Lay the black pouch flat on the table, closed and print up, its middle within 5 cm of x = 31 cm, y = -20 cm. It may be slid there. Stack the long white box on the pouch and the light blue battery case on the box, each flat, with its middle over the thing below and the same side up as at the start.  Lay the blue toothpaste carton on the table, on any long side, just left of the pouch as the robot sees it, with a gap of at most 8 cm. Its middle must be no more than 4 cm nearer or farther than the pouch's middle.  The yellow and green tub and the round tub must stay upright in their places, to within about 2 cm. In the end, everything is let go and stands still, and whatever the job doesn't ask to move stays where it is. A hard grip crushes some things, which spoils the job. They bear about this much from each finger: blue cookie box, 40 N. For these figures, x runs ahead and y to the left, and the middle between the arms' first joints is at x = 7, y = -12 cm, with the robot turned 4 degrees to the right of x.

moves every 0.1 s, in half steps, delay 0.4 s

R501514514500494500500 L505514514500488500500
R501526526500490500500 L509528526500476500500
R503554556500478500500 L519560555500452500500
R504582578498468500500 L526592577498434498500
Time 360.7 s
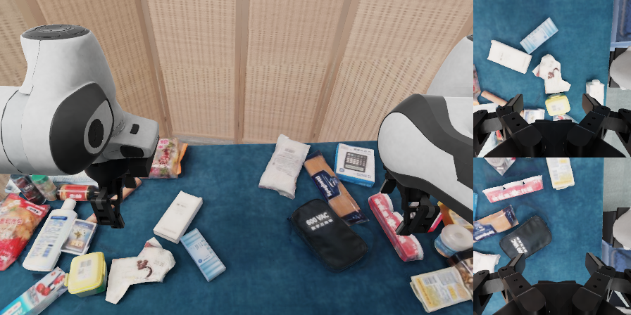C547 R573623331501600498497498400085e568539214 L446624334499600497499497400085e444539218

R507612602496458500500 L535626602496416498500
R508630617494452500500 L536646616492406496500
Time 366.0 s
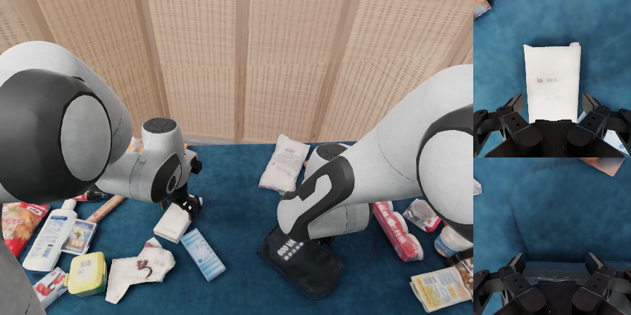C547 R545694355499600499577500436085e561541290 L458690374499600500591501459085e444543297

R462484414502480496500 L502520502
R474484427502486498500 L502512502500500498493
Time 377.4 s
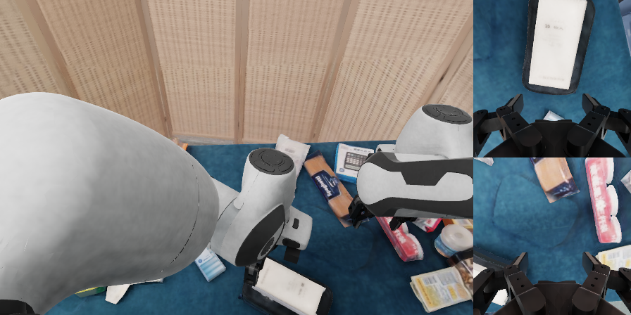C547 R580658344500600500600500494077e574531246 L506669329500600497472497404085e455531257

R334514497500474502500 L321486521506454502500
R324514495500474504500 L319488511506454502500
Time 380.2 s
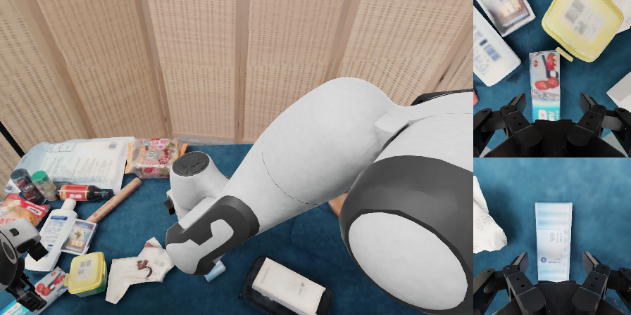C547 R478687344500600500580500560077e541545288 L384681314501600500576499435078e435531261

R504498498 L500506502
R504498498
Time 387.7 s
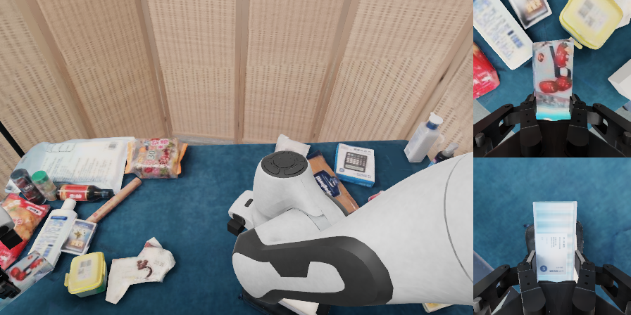C547 R523669322501600496555502583051e567531247 L377670314499600500577500437041e440531252

R506532498
R502532502
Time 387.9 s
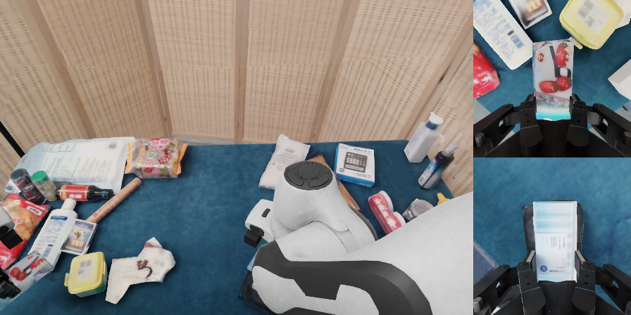C547 R528670318501600497552502585051e570531243 L377670314499600500577500437041e440531252

R500534504
R500528504 L515502511500496498490
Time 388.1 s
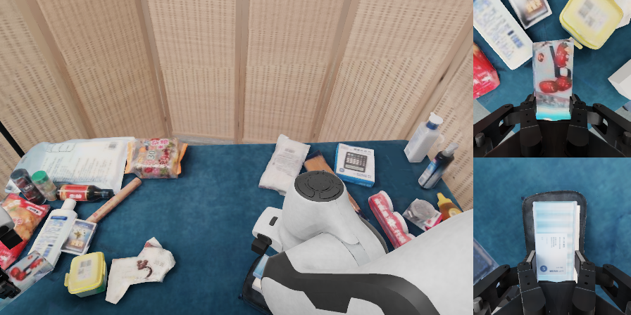C547 R530672317501600499551501586051e570531242 L377670314499600500577500437041e440531252

R500520504 L533500520500494498490
R500514504 L572500538500486500490
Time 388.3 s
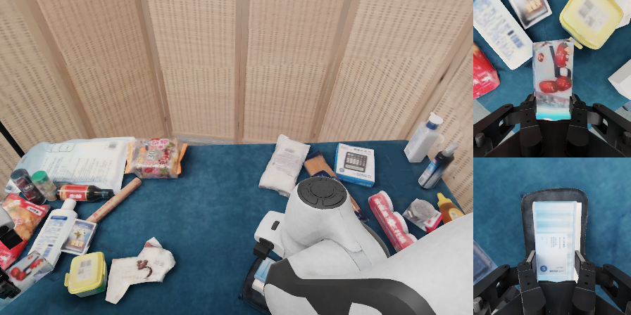C547 R530673317500600499551501586051e569531243 L377670314499600500577500437041e440531252

R500508506 L609500552500478498490
R500506506502498500525 L649500560502472498490
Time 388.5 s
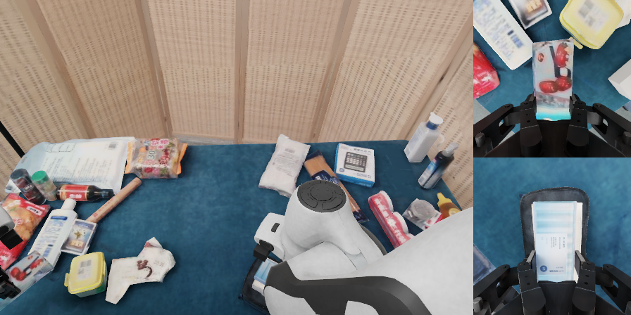C547 R530675317500600499551501586051e569531245 L377670314500600499577500437041e440531253

R500504506502498500525 L673498559504470498490
R500502506502498500525 L686492552506468498490
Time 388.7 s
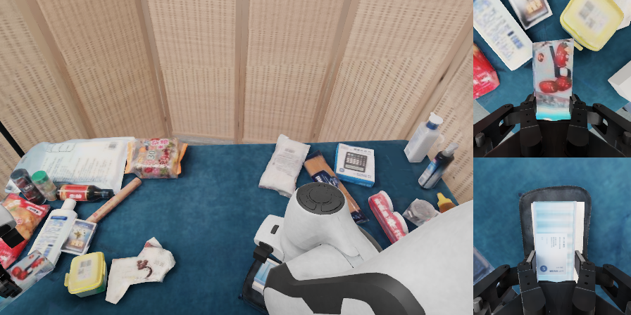C547 R530676316500600499551501586051e568531246 L378670316499600499579500439041e440531253

R502500502502500500516 L688486542506466498490
R502482500 L677482527508466498490
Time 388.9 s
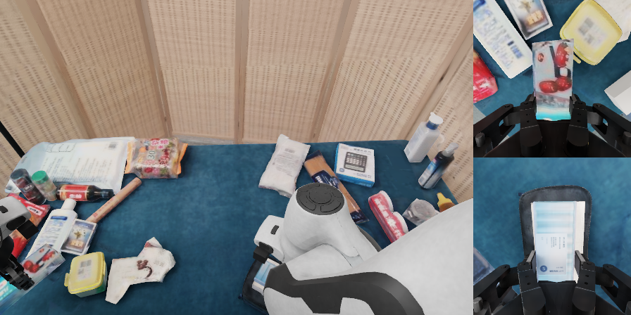C547 R530676316500600499551501586051e568531247 L387671321499600497583500444041e441531254

R502464498 L663480517508468498490
R502438498 L636480505506472498490
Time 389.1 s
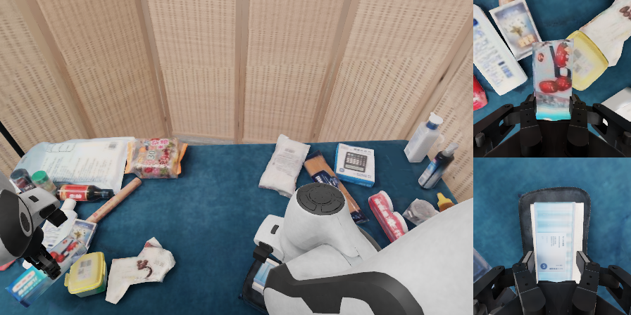C547 R530676317500600500551500586073e568531247 L400672327499600497587499450041e443531255

R502414496 L614482498506474500490
R502412494 L583484490504480500490
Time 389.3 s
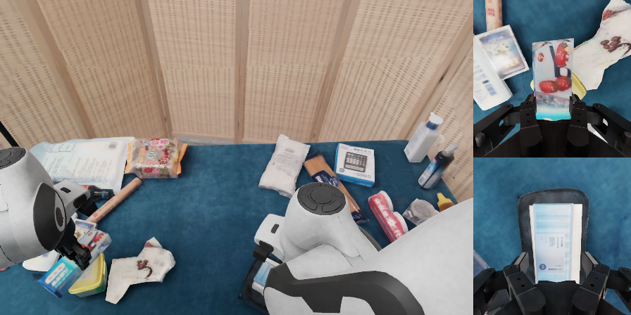C547 R530676317499600500551500586076e568531247 L413672332499600497590499457041e446531254

R505422490 L561484485504484498490
R507448486 L537486482504488498490
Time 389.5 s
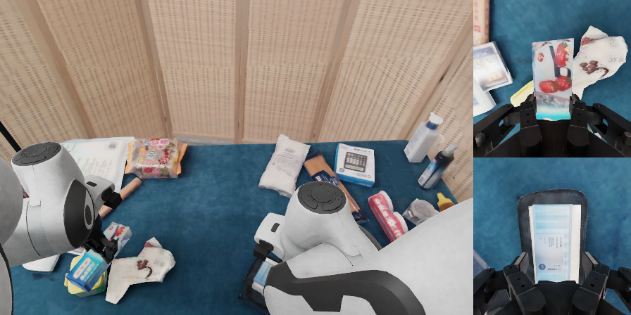C547 R530674318500600500551501586076e569531245 L425672334500600498593500463041e449531253

R507470484 L519484479504492498490
R505484484 L511484479504494498490
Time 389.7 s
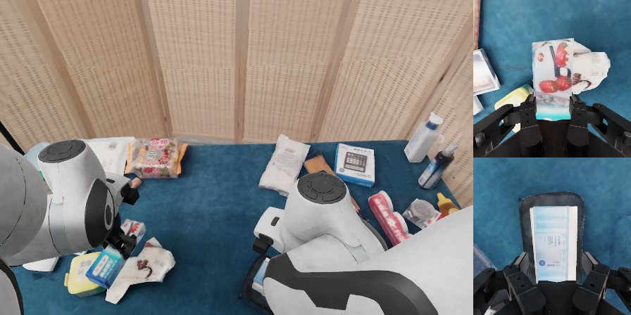C547 R529669319500600499552501586076e571531240 L432672335499600498595500468041e450531252

R507492484 L509484478504494498490
R505494486 L509484478504494498490
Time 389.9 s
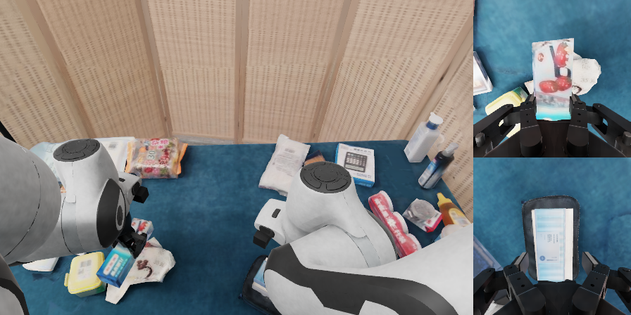C547 R529664319499600500552500586076e573532235 L435672336499600498595500470041e451531252

R505494490 L509486478504496498490
R504496494 L507484480
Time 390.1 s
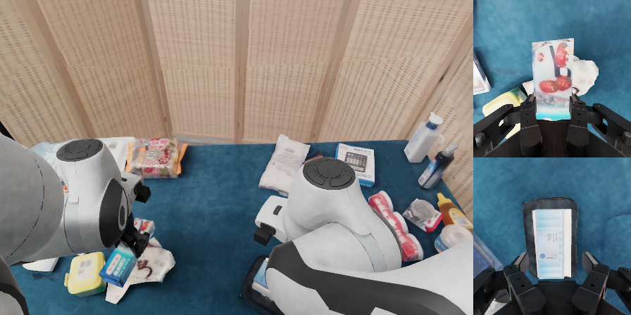C547 R529663319499600500551500586076e574532233 L436672336499600498596500470041e451531252

R504498496 L505482490
L500482498
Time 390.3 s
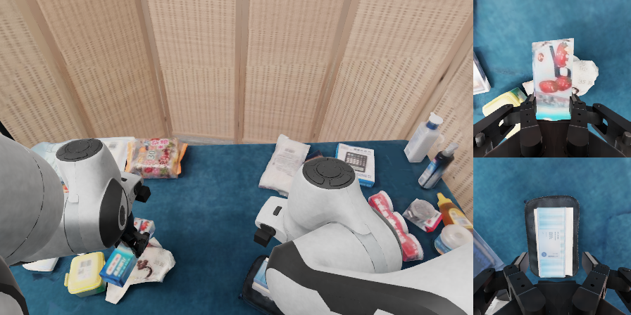C547 R530663318500600500551501586076e575533233 L436672335500600498596500471041e451531251

L498484504
L498492506
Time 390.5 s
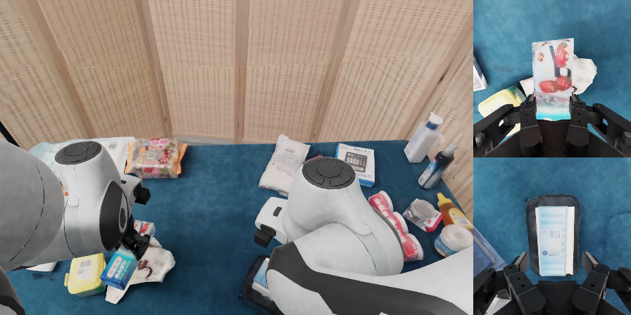C547 R530662317500600500550500586076e576533232 L437672333500600498596499473041e452531249

L498498506
L498504504
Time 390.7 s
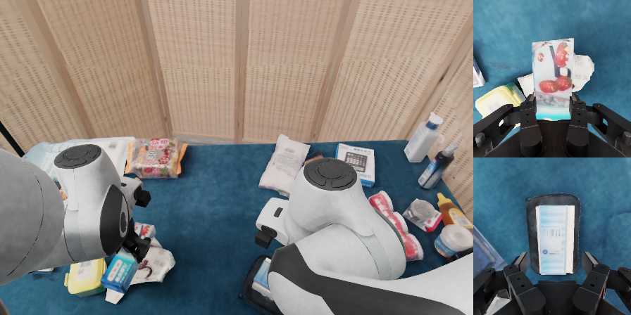C547 R530662317500600500550500586076e576533231 L437671332500600499596500473041e452531247

L500506502
L500506502
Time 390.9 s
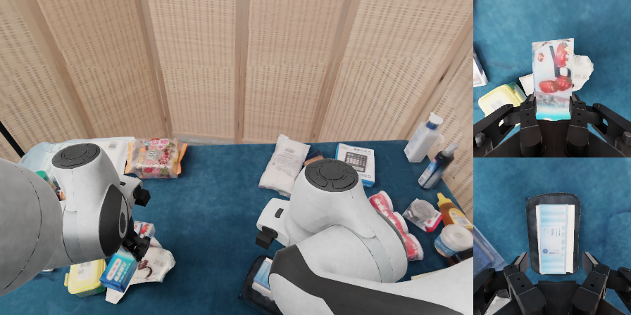C547 R530662317500600500550500586076e576533231 L437669333500600501596501473041e453531244

L500506502
L500506502
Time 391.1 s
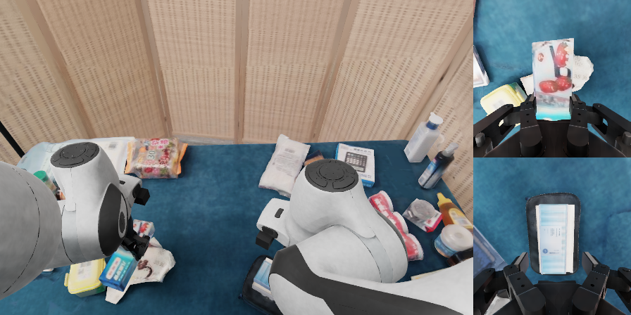C547 R530662317500600500551500586076e576533231 L437669333500600501596501473041e453532244

L500506502
L502506502
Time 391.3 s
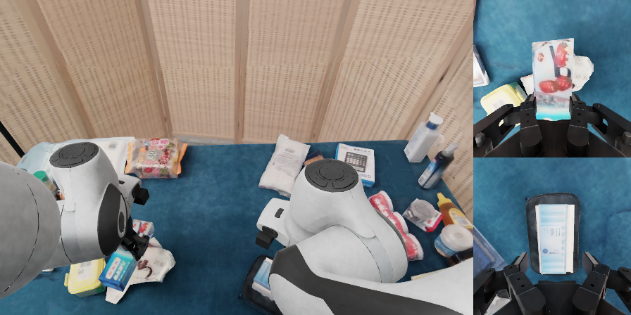C547 R530662317500600500551500586076e576533231 L437669333500600501596501473041e453531244

L502506502
L502506504
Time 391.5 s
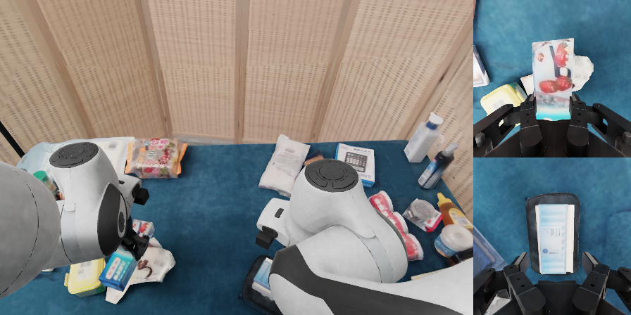C547 R530662317500600500551500586076e576533231 L437669333500600501596500473041e453531244

L502504504
L500502506
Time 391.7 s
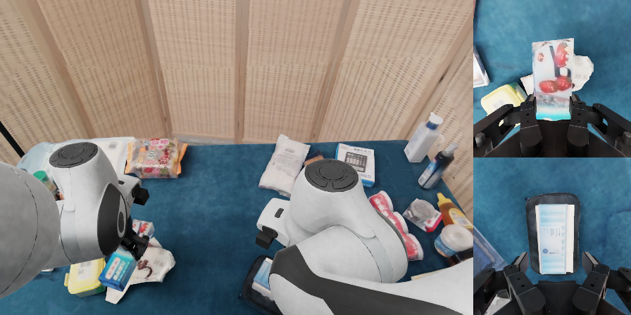C547 R530662317500600500551500586076e576533231 L437669333500600501596500472041e453531244

L500500508
L500498508
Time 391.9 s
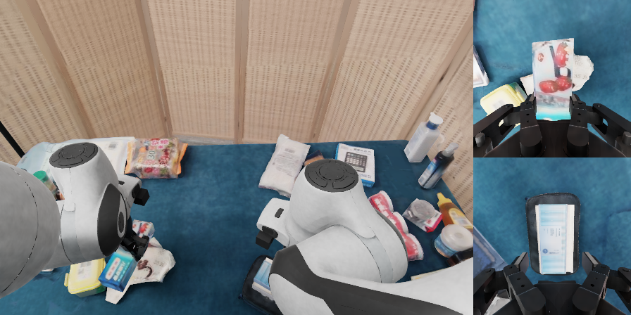C547 R530662317500600500551500586076e576533231 L437669332500600500596500472041e453531245

L500498508
L500498506
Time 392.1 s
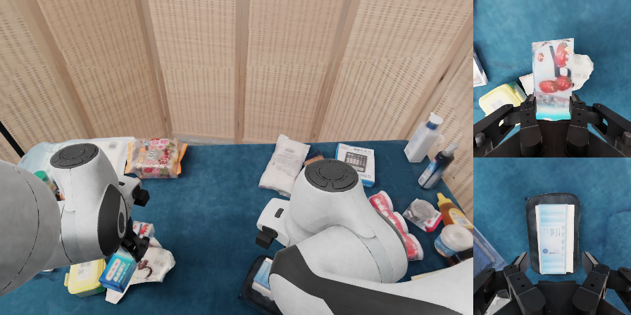C547 R530662317500600500551500586076e576533231 L437670332500600500596500472041e453531245

hold
hold
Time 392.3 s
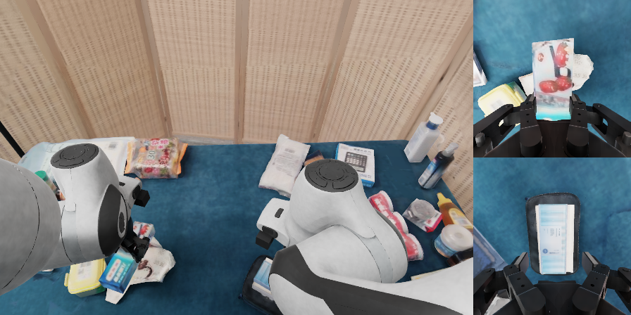C547 R530662317500600500551500586076e576533231 L437670332500600500596500472041e452531245

hold
hold
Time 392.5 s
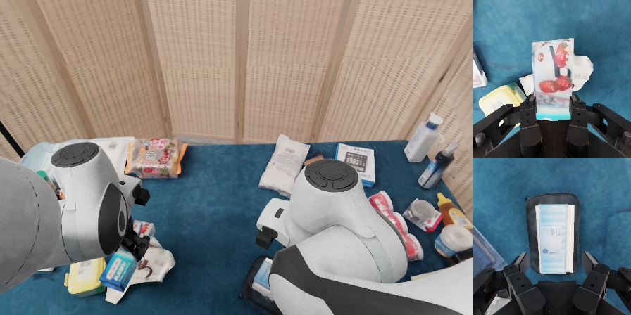C547 R530662317500600500551500586076e576533231 L437670333500600500596500472041e452531246

R514488507 L518502499500496500490
R529476512 L536502498500492500490
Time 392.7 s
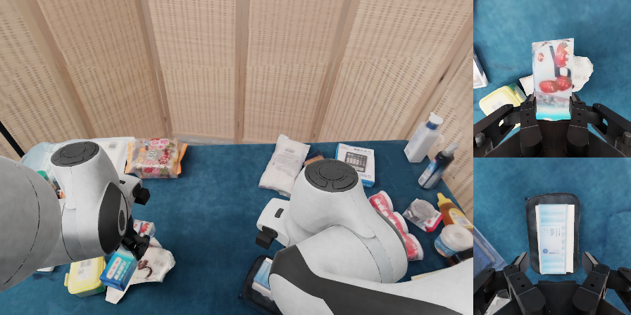C547 R531662317500600500551500586076e576533231 L437670333501600500596499472041e452531246

R567458524 L576502494500484500490
R602440531 L609502488500478502490
R640436539 L641504475500474504490
R664438543 L656502462500470504490
R664448541 L657502444500468504490
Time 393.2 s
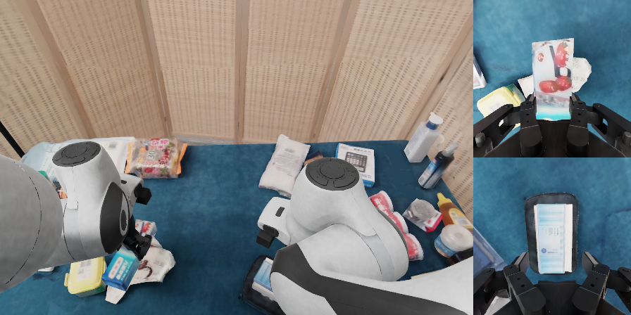C547 R532661318501600500551500586076e577533230 L440670333501600500597499474041e453531246

R656458536 L648500434500466504490
R631466529 L622514430502468504490
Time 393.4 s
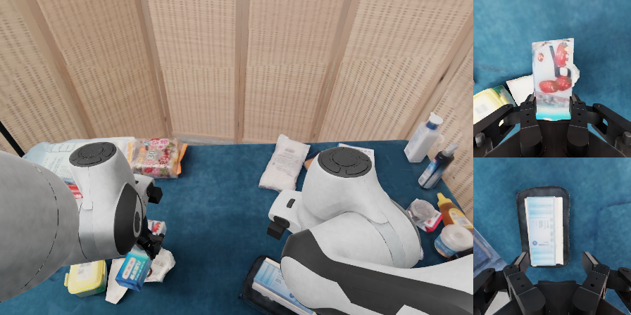C547 R544656323501600499552500586076e578534227 L454671332502600500598498481041e454532245

R609472524 L598528431502470504490
R579478514 L559550447504478504490
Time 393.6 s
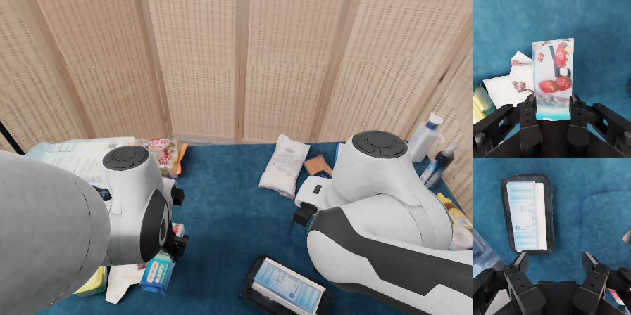C547 R554654326501600500552499585076e579535224 L464671330502600499599498487041e455532244

R558484509496494500500 L530572460504482504490
R534492504496494500500 L507576472500486504490
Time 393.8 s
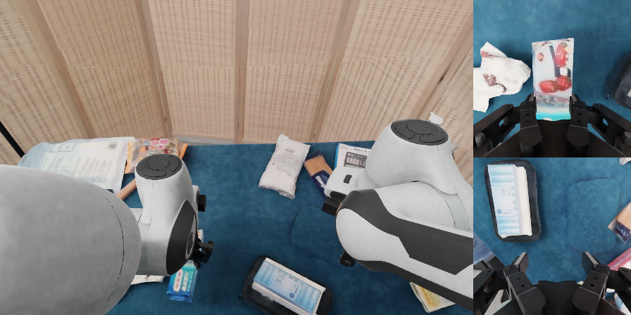C547 R566651330500600501553499585076e579536223 L477673325502600498600498494041e456532242

R520498501496494500500 L499572480496490502490
R512500499496496500500 L493560490496492502490
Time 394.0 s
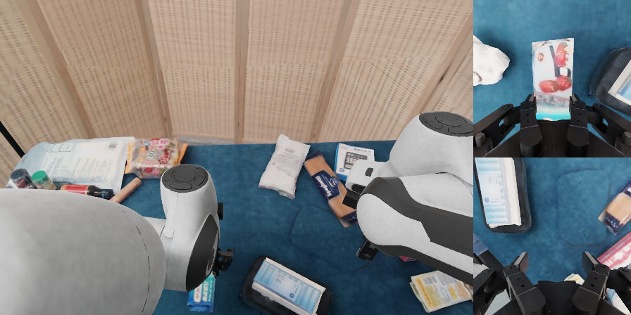C547 R573649331500600502553499585076e579536223 L484674321502600500600498499041e457532242

R510502497496496500500 L488548495498494504490
R510500497496496500500 L490538497500496504490
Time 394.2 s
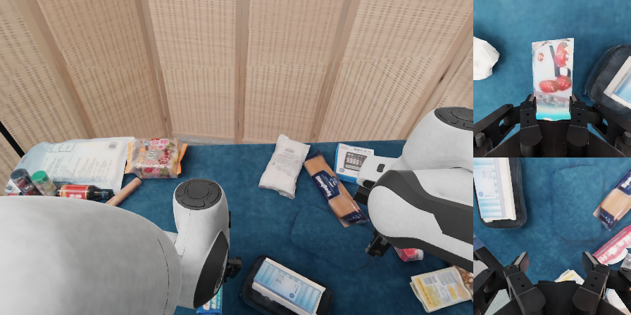C547 R575648332500600502552498585076e579536223 L486679319501600502600499501041e458532247

R510500497496496500500 L492530498
R510500497 L494520498
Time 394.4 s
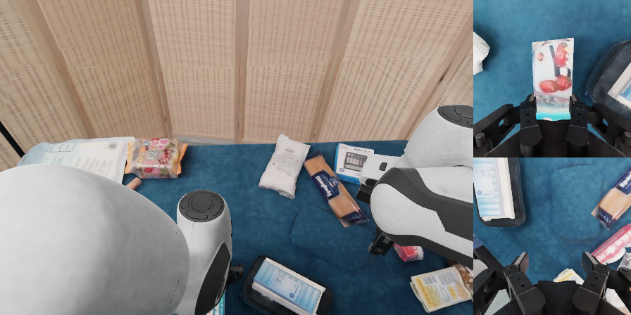C547 R575648332500600502552498585076e579536223 L486684318501600500600499502041e458532254

R508500498 L494512498
R504500500 L492508498
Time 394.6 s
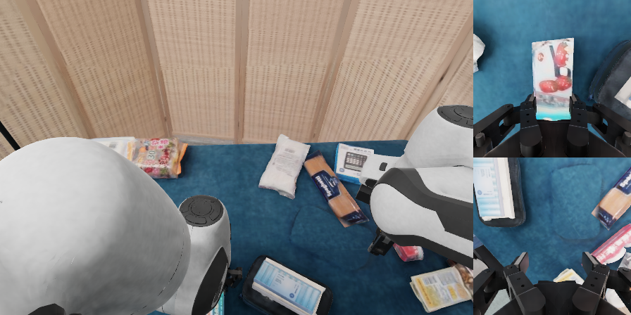C547 R576648332500600502552498585076e579536223 L486687318501600500600499503041e458532260

L494504498
L494502500500496502525
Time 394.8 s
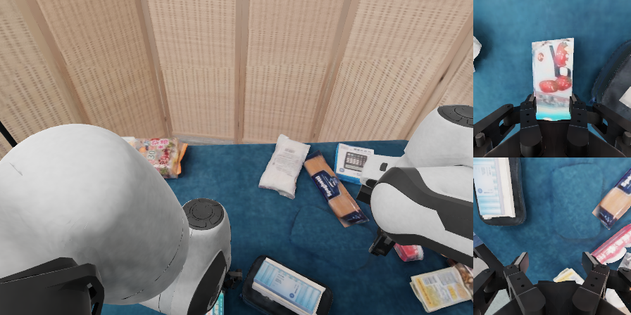C547 R576648332500600501551499586076e578536223 L486689318501600500600499503041e458532264

L494500498500496502525
L494498498500496502525
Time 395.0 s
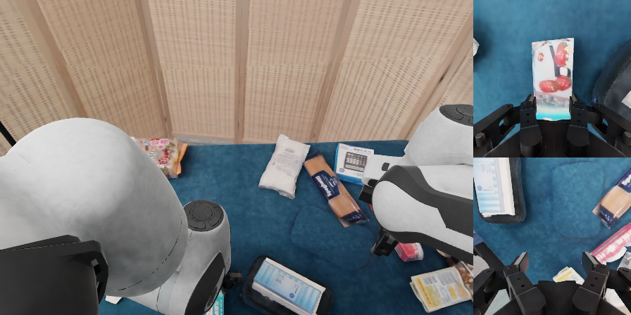C547 R577648332501600500551500586076e578536223 L486689318501600500600499503041e458532265

L494496498500496502515
L494480498
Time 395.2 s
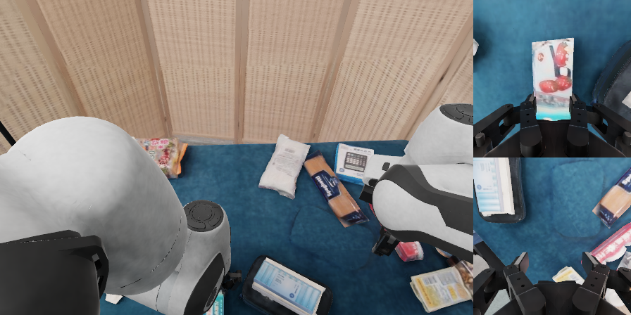C547 R577649332501600500551500586076e578535224 L486689318501600500600499503041e457532266

L494464498
L494432498
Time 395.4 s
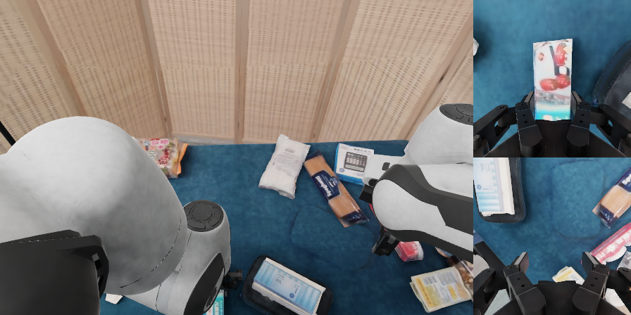C547 R577649332501600500551500586076e578535224 L486689318501600500600499504063e458532266

L492400500504504504500
L490374503506506504500e507518260
